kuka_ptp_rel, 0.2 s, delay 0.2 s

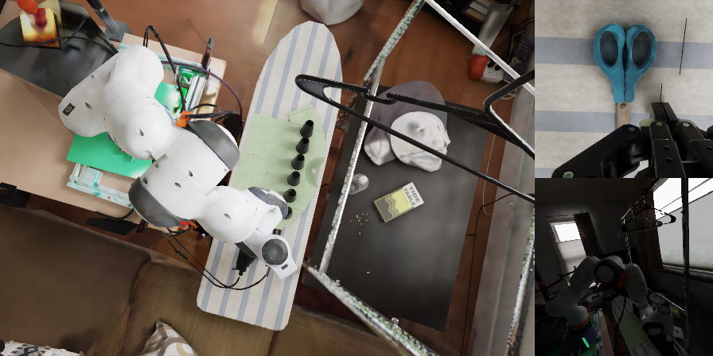R joints -30 51 2 -120 -6 171 -27, 468 -239 150, 0 0 -100, -7 100 0, 1. Camera 435 -202 1425, -5 15 -99, 95 30 0

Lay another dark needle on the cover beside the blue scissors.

PTP_REL {A1 -0.10, A2 -0.43, A3 0.06, A4 -0.48, A5 -0.01, A6 0.32, A7 -0.04}
GRIP(15.7)
